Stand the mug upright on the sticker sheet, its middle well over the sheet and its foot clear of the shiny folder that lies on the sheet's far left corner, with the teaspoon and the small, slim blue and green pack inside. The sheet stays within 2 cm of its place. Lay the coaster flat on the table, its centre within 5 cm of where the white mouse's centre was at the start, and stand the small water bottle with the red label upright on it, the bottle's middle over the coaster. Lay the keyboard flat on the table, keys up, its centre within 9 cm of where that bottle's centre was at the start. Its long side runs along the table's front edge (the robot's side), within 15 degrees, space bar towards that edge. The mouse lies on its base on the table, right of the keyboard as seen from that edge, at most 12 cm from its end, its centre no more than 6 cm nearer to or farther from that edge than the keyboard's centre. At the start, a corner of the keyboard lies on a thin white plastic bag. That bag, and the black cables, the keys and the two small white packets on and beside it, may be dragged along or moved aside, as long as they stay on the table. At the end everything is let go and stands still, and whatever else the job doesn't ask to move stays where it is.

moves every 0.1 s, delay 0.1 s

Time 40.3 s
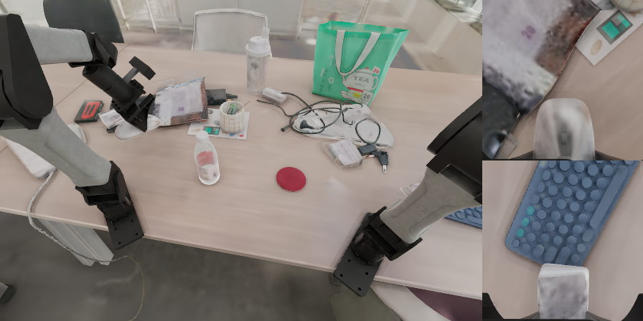C550 R620618321518598501507500400046 L423616382534590527567497426063

R536504438501497495490 L577473524504507499500
R533509444500497493490 L579478521504507499500
R524519463500497494490 L581482515504508499500
R516528478500498496490 L584483511504509499500
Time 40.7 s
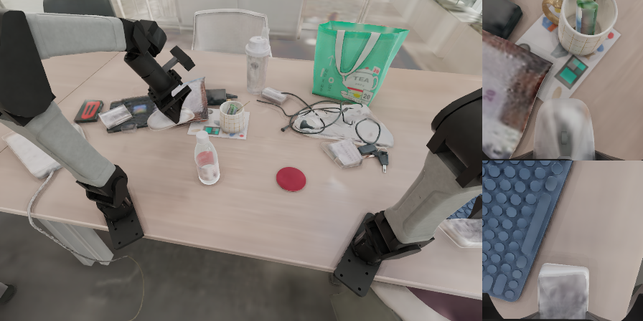C550 R630621299520598500501500400046 L449610384537590522554498416063

R505530492500498499490 L585485503505510498500
R502527499501498500490 L585488497505510497500
R502517500500499500490 L582492486505510496500
R502510500 L582495480505510496500
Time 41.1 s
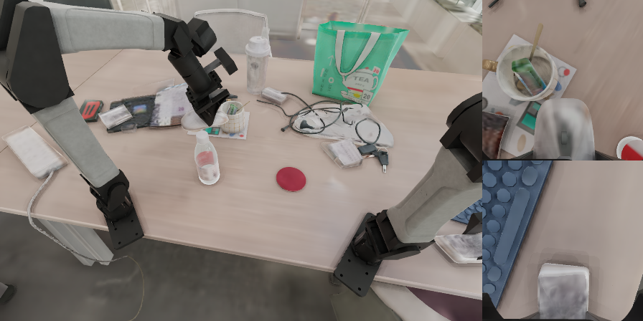C550 R630630295519598500502500400046 L476609379539591515538499408063

R502505500 L579497472504510495500
R501502500 L579499466504510495500
L575501460504510494500
L573503456504510494500
